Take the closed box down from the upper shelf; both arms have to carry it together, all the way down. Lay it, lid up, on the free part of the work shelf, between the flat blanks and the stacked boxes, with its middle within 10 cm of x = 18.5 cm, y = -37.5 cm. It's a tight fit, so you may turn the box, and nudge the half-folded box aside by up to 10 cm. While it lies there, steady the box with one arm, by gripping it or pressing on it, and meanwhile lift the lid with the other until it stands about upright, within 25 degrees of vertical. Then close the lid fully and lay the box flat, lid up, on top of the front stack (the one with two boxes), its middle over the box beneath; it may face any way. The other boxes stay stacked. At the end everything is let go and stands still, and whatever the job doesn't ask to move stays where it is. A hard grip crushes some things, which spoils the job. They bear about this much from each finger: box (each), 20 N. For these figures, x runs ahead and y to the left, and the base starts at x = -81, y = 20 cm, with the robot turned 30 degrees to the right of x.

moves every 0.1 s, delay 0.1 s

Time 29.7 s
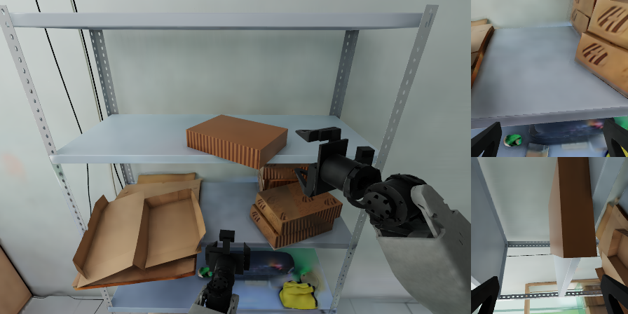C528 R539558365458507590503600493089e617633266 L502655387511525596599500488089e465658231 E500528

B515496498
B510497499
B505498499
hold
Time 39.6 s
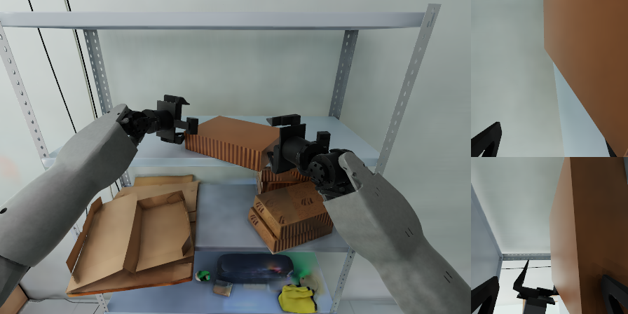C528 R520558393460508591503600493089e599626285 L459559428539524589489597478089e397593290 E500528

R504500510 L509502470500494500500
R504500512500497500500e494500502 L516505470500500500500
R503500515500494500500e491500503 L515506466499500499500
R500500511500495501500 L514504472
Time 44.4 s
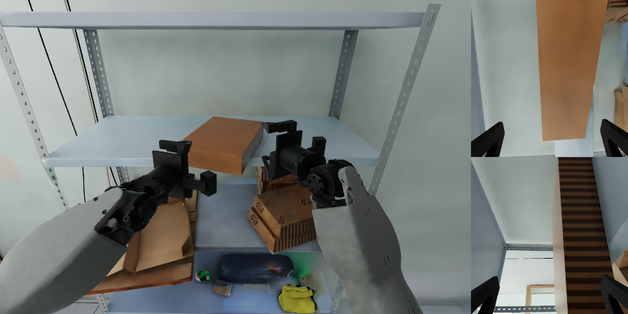C528 R516561386458503591502600498088e569641272 L470568377529509595496600491084e381609259 E500528

R480514469501507501500e496514475 L487505502502499499500
R479513471501507502500e497512477 L487507502
R488509481501505501500 L491507501
R493507486501504500500 L492505501501499500495
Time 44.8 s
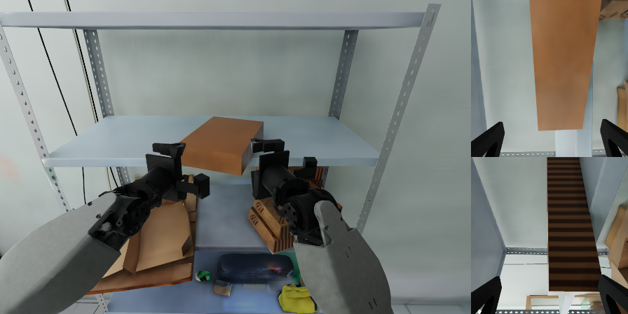C528 R507567375465501594501600499085e567646264 L466570378528507596497600493084e380609256 E500528

R495505488501504501500 L493502501502499500495
R491505486501503501500 L493504500
R491506487501503501500 L493503500
R494505490501503500500 L493501501
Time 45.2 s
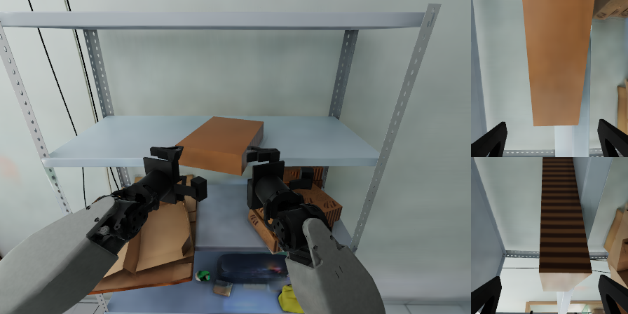C528 R506569371470500596500600500085e566648260 L465571378528505596498600495080e379609254 E500528

R495503492e501502495 L494501501
R496502493500502501500 L496502501500500499500
R497501493 L496502500e500503496
R496501493501502500500 L496502500
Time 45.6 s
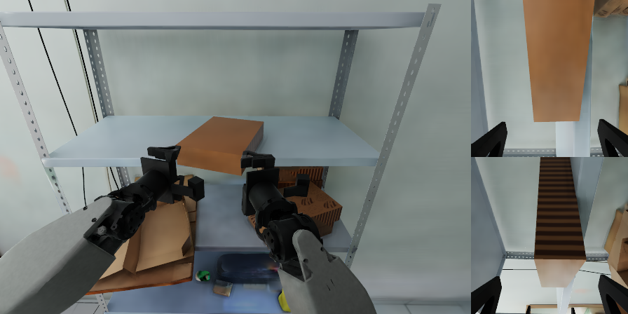C528 R504570369473499596500600501085e565649258 L463571379528504596498600496080e379609253 E500528

R496503493 L496502500
R498502495 L497502500
R500500497 L497501500
R501498499 L498500500
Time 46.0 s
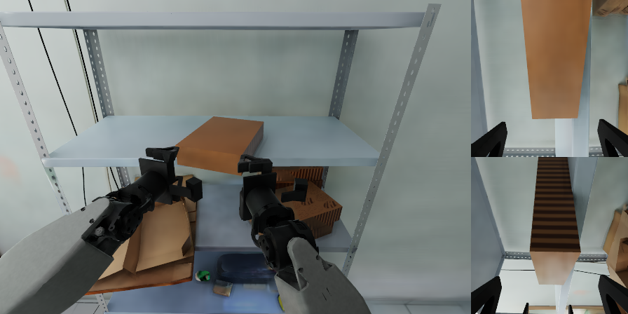C528 R503571367473499596500600501085e564649257 L463572378528505596498600496080e379610253 E500528

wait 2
R492500508500507501495 L503503510502499500500
R483502517500513501495 L508505519503498499500
R477503520499510500495 L511506523502497499500
R483499519500507500500 L513501520
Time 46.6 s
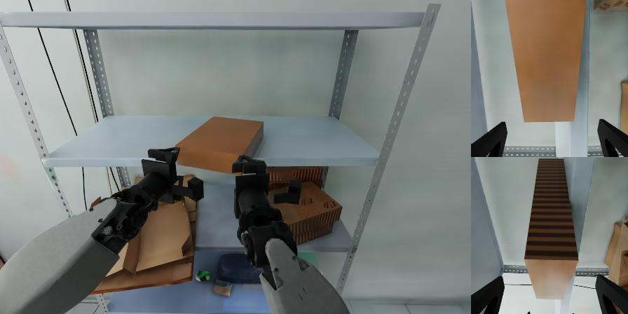C528 R497573371485500599500600500079e559649258 L464575384525504597498600497080e382612255 E500528

R498495518501505501500 L508495517
R502498518 L506494516
R503500516e508493514 L505496516
R505498514e511493514 L507497513
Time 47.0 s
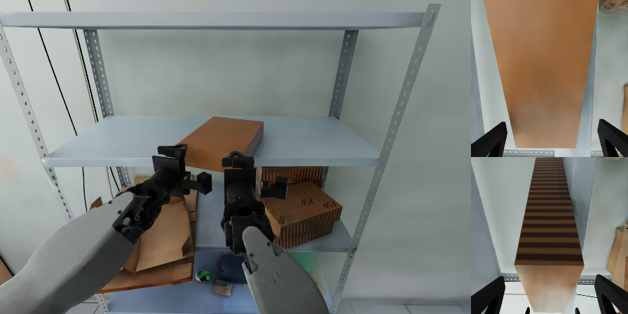C528 R498573378490499599499600501078e555646262 L466574390524502597499600498080e387614261 E500528

R505496511 L506497509
R504499506500501499495 L503496505501500500495
R501500503500501499495 L502497502501500500495
R500500502500500499495 L502498500501500500495
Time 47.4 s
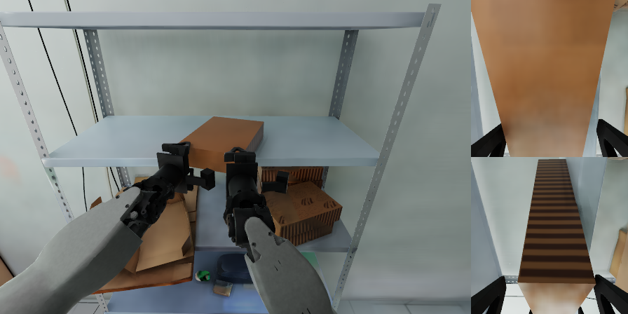C528 R499571380490498599499600502073e557645265 L467574393524502597499600498075e389615263 E500528

R500501501500500500495 L502498500501500500495
R500500501500500500495 L502499500500500500495
R501500501500500500495 L502499500500500500495
R500500501500500500495 L501499500500500500495
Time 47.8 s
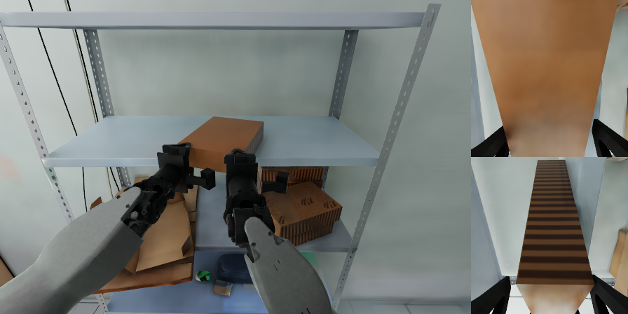C528 R499572380490498600499600502067e557645265 L467574393524501597500600499069e389615263 E500528

R500500501500500499495 L501498500501500500495
R501500500500500500495 L500498500500500500495
R500499500500500500495 L500499500500500500495
R500499500500500500495 L500499500500500500495
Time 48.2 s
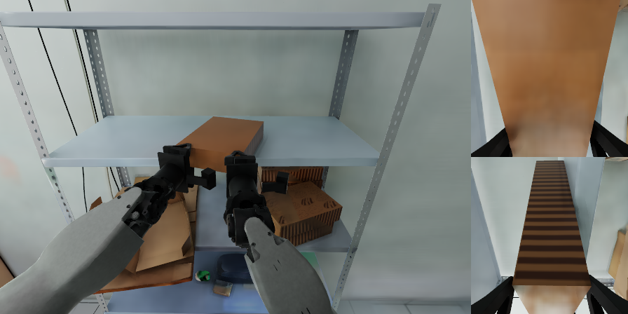C528 R499572380490499600500600501059e557645265 L467573393524500597500600500061e389615263 E500528

R500498500500500500495 L500500500500500500495
L500501500499500500495
L500501500499500500495
L500500500500500500495
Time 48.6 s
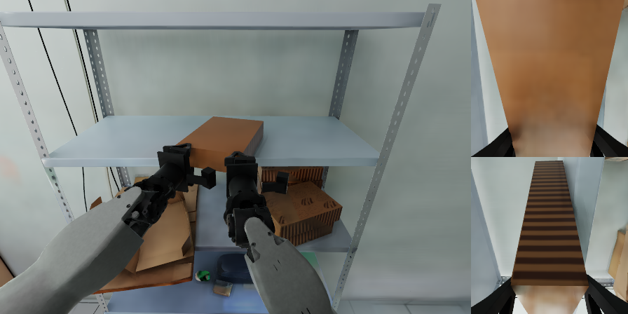C528 R499572380490499600500600501058e557645265 L467573393524500597500600501058e389615264 E500528

R500499500500500500508
R500495499 L500496499500500500508
R500491498 L500492498
R500489497501500499500 L500490497501500500500
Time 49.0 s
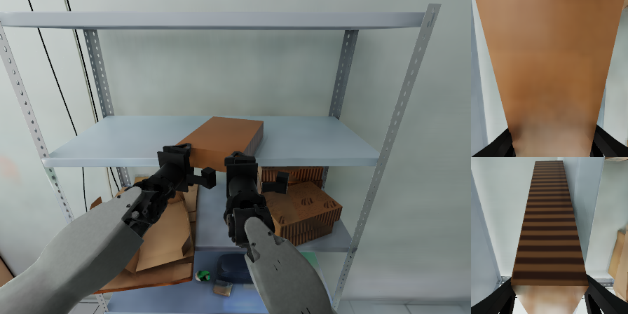C528 R499572380490499600500600501058e557645265 L467573393524500597499600500058e389615264 E500528

R500487497e507496508 L499489497
R500490498e507496506 L499491498
R499492498 L500493499
R500495499 L500496499
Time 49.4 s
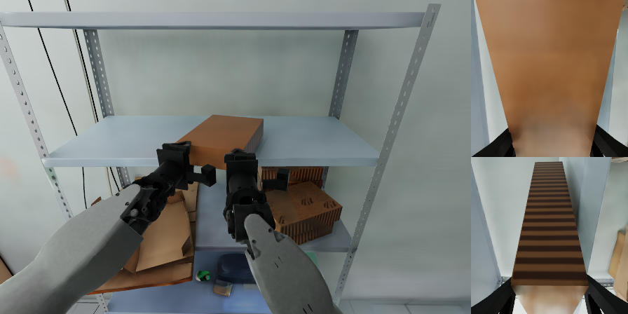C528 R499570380491499600500600501058e558644267 L467571392524500597500600500058e389614264 E500528

R500496499 L500496500
R499496498 L500496500
R499496498 L500496499
R499496499 L500497499
R499497499 L500498500
R499497499
R499498500
R499498500
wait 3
R501499487502498500500 L501500485502498500500
R503499475503495500500 L502500470503496499500
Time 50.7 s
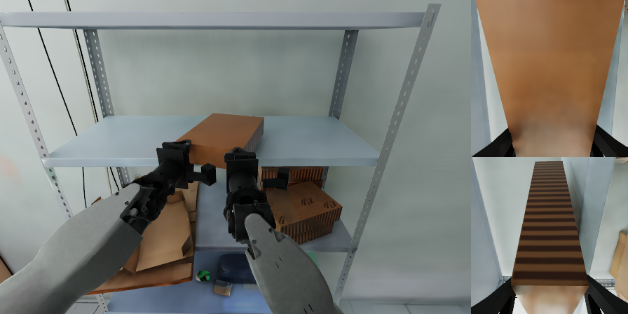C528 R499568379490497599500600503058e560645266 L467569391523498597500600502058e388615263 E500528

R505501467503494500500 L504502460502495499500
R505506478501496500500 L504509473
R505506479501497500500 L503508474500497500500
R505504474501496499500e508510476 L503504468501496500500
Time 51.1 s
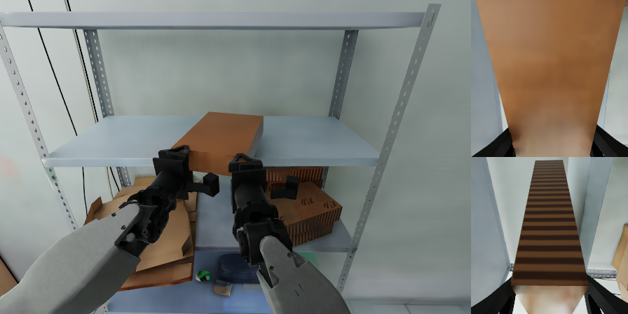C528 R500568369484493598501600507058e565648260 L468569379518494598501600506058e386615257 E500528

R505502467502495499500e508512471 L504504460502495500500
R504504477501496500500 L505506473e504514483
R504505479501497500500 L504508474500497500500e508519482
R505504475501496499500 L505508468501496499500
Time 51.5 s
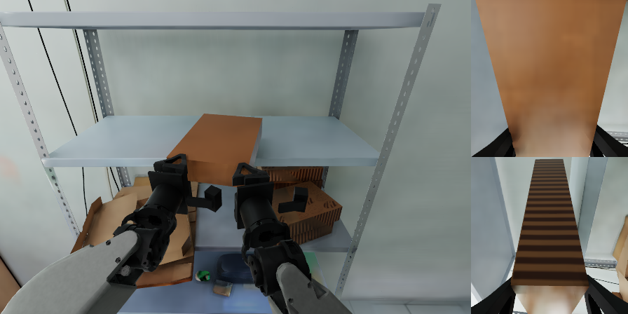C528 R501568358477491597500600510058e568652252 L468568367512491599499600509058e384617251 E500528

R507502468502495499500 L507506460502495499500
R506503478501497500500e505507475 L506506473e510518482
R504505479501496500500e503507473 L504507474500498500500e514523479
R503505474501495499500 L504508469501496498500
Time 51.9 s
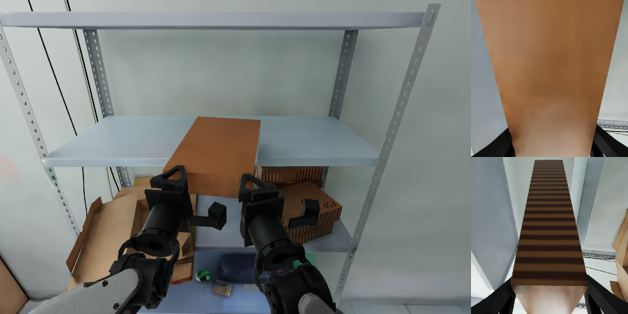C528 R502569349472487595501599513058e573654244 L469568355506487599499599513058e386622245 E500528

R506504469502495500500 L506509461501495498500
R506504480 L506507475e513518481
R504511482500497500500 L504512477499498499500e520525474
R505515478501496499500 L505518472500496498500
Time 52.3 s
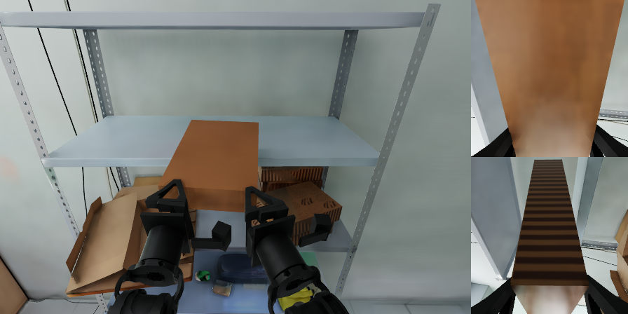C528 R504569339467485593500599516058e578656235 L470569344500483599499599517058e390629237 E500528

R506515478501496499500e516503466 L506521473499497498500
R507525483499497499500e518502461 L507528479497498499500e521522462
R505532486499496500500 L504531482499497500500e530528453
R504529489499497500500 L504532484499497499500e534529452
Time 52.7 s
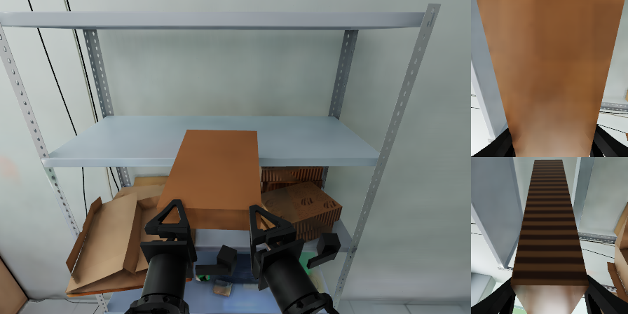C528 R506575332462481590498598520058e584657224 L472575335496480598498598520058e396636226 E500528

R505536494497498498500 L505541489497497498500e532524451
R504539499497498499500 L504543493497497499500
R505541500 L505543496497498499500
R505543501497498499500e512495469 L506546498496499499500e531513457
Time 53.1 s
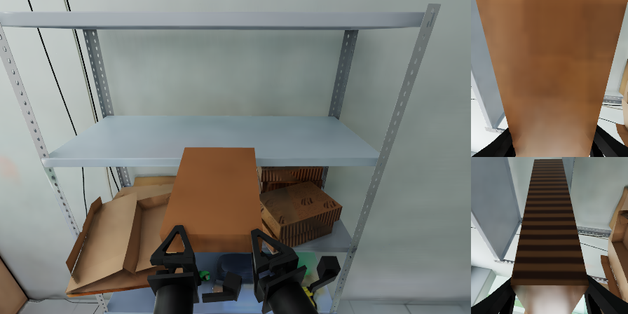C528 R507588330459482590499598519058e591656213 L473588332491481598499598519058e407644210 E500528

R505543502497498499500e509495472 L505546499496499499500e539515454
R504545502497498499500 L505548500496498499500e543515454
R504531502 L503537499496498499500
R504530506 L503531504497499499500
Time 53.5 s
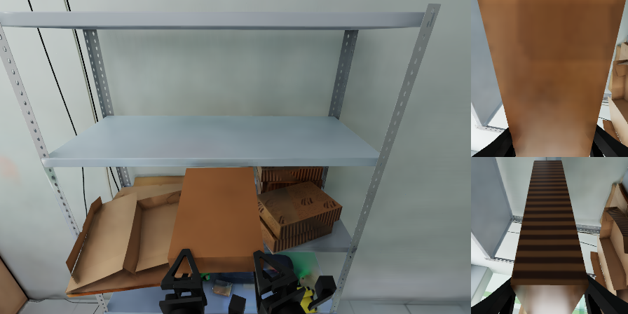C528 R508604331457486589499599515058e595655205 L475604331489485598499599515058e418648198 E500528

R503529510499499499500 L502531509e533508479
R503535512 L502537511497499500500e542510477
R502536518496499499500e495500499 L503540516495499499500e544511483
R503533523497499499500e492502504 L502538520495498498500
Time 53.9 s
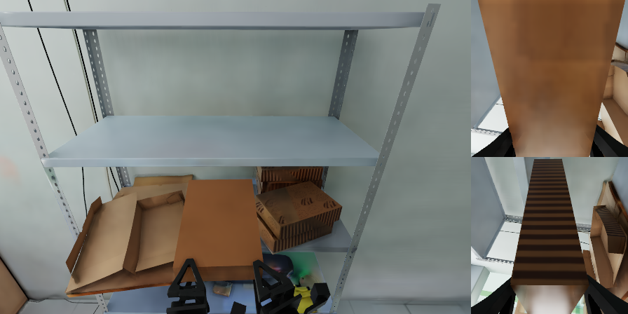C528 R509615335455487588499599515058e596654205 L475615335489486598498599514058e426651193 E500528

R502528523 L502530522496499499500
R500521527498500500500 L499522527
R499518531497500500500 L498518531498500500500e522508518
R499517535497500500500 L498518535497500500500e525508521
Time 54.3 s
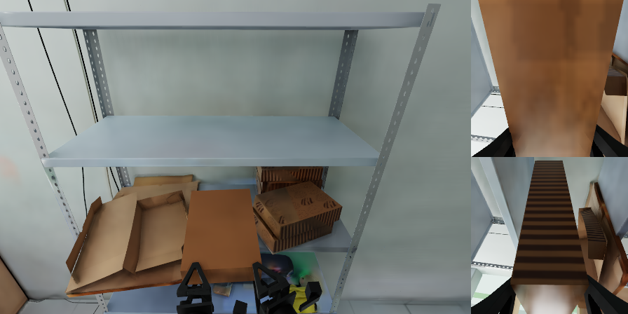C528 R509625345454490588500599511058e593655208 L475626345489490599498599510058e434653196 E500528

R500509523 L500510522
R501509524498501500500 L499510523
R500511529 L498512529498499499500
R499517537497500500500 L498519535496499500500
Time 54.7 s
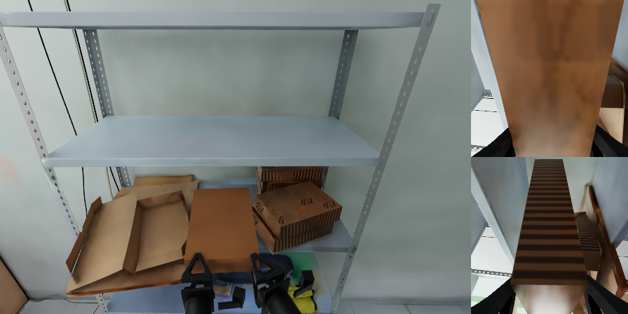C528 R508630355454493589500600508058e590656215 L475631355488492599499600508058e439656203 E500528

R500509527e484502516 L499510526
R500507526498501500500e484501515 L499507525
R499511529 L498513529498500499500
R499517534497501500500 L497519534496500499500
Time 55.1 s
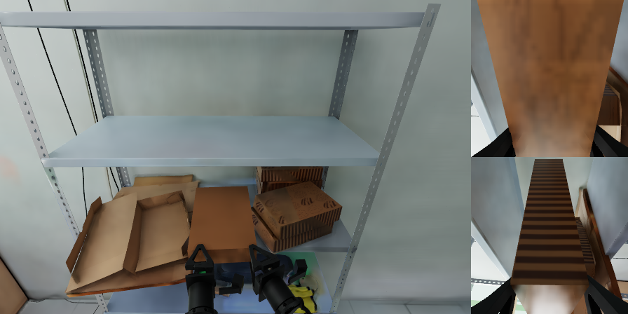C528 R508635365455495589500600506058e585657223 L474636366488495599499600505058e442657212 E500528

R501509527 L498510526
R500505522498500500500 L499506521
R500506519 L498507519499499500500
R500508518 L498509518
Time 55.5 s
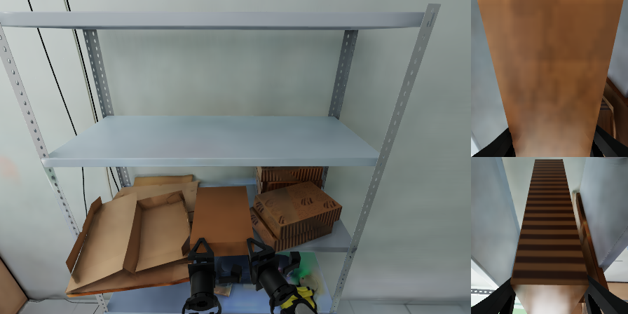C528 R507639374454497589501600503058e582656230 L474640375488497599499600503058e444657219 E500528

R501506516e489499508 L499506515
R501503513499501501500e489499506 L499504512499499500500
R501503510 L499504510
R501503509 L499504508
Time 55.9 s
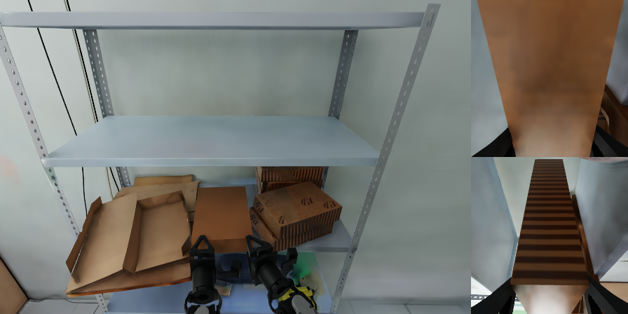C528 R507642379454498589500600502058e580656233 L473642379488498599499600501058e445657223 E500528

R501503508499500500500 L500504508
R501503509 L499504508499500499500
R501502509 L499503508
R501501506 L499502505
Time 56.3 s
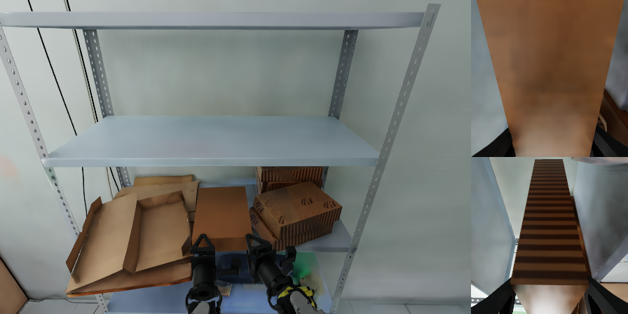C528 R507643382454499589500600502058e579656235 L473644382488499599499600501058e446657225 E500528

R502500503 L500500503
R502500502
R502500501
hold
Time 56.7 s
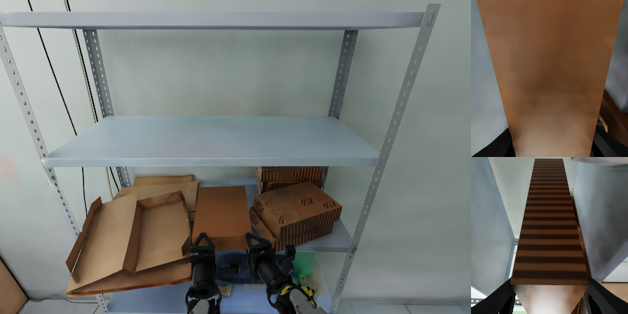C528 R507643382454499589500600502058e578656236 L473644383488499599499600501058e446657226 E500528

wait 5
R499511510 L498511509
R498523519499501500500 L497523519
R498523520 L496525520
R497518518 L496519518
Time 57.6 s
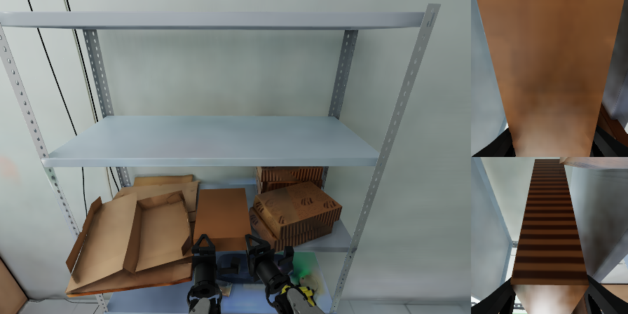C528 R507651387455501589500600500058e576655239 L473652388489501599499600499058e448657229 E500528

R497512516 L496515515
R498513515 L496514515
R498510511 L497511511
R499507507 L497509507
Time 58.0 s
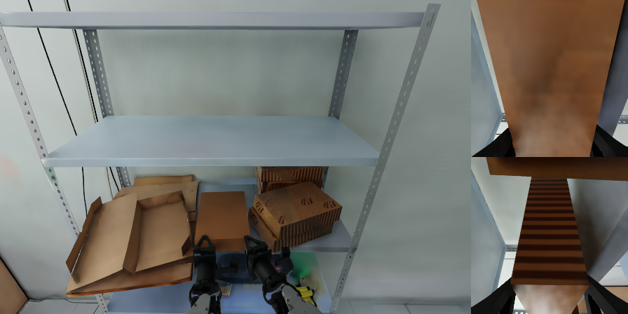C528 R506657392455500589500600500058e574654243 L473657393489500599499600499058e450656233 E500528

R499506505 L497508504
R499506503e493499501 L497508502
R499505502e494499500 L497506501
R499503502 L498505501
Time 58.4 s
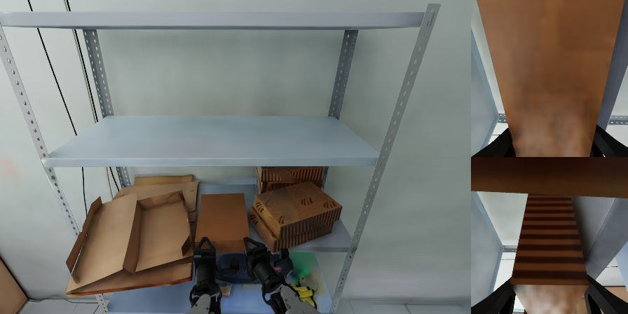C528 R506660393455500589500600500058e572654244 L472661394488500599499600500058e451656234 E500528

R500505501 L498506501
R501506501 L499507500
R500505501 L498506500
R499502500 L498503500
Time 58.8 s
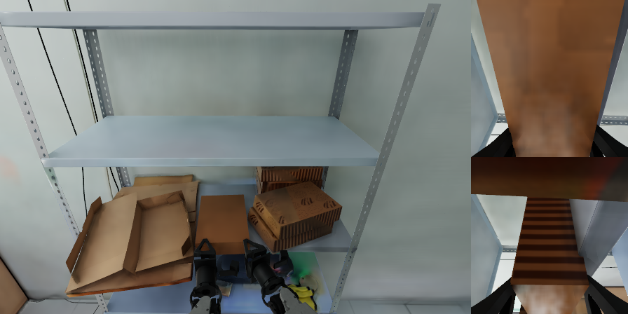C528 R506662394455499589500600501058e571654244 L473662394488499599499600501058e452656235 E500528

L498501500
L497501500
L498501500
L498500500
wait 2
R501500501500500500531 L499500500499501500530
